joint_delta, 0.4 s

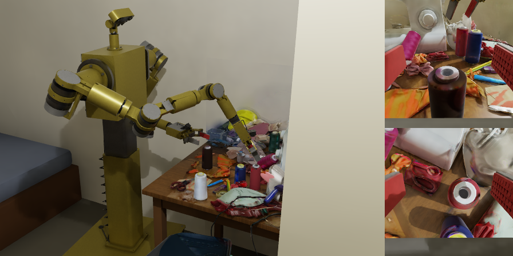R joints -30 105 -155 53 30 -70 -145, 684 -28 150, 46 23 -86, 44 -90 0, 82. L joints -56 -91 152 -108 110 41 -82, 409 84 145, 96 -27 -10, -27 -96 1, 81. Camera 990 -1676 884, -32 88 -34, 94 34 0

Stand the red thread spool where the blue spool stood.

R467472516548474489488482 L500500500500500500500502
